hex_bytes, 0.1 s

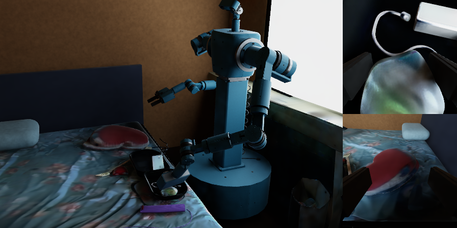R -138 711 2179, -87 38 -32, -35 -1 94, 72. L -29 916 1436, -34 79 51, 84 1 54, 70. Camera 951, 0 34 94, 100 0 0

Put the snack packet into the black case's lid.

800800800800800800000800800800800800800000
